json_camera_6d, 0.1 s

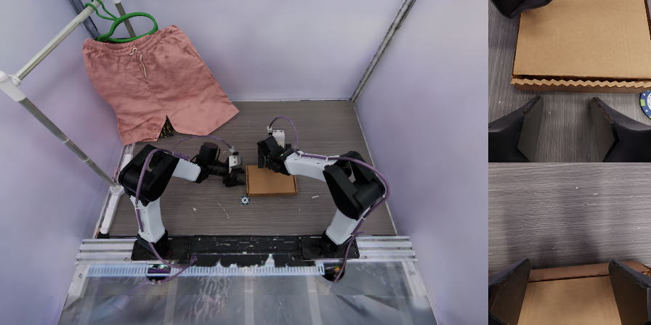R 128 -5 940, 8 -22 97, 100 0 -8, 77. L -6 62 926, 92 17 35, 5 85 -53, 50. Camera 855, -1 -49 -87
{"right": {"position": [0.128, -0.005, 0.940], "rotation": [-0.020, -0.976, -0.218, 0.996, -0.002, -0.085], "gripper": 0.077}, "left": {"position": [-0.006, 0.062, 0.926], "rotation": [0.380, -0.505, -0.775, 0.046, 0.847, -0.529], "gripper": 0.050}}

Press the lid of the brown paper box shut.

{"right": {"position": [0.123, -0.013, 0.938], "rotation": [-0.002, -0.967, -0.254, 0.998, 0.014, -0.060], "gripper": 0.078}, "left": {"position": [-0.010, 0.049, 0.928], "rotation": [0.395, -0.494, -0.775, 0.101, 0.861, -0.498], "gripper": 0.050}}
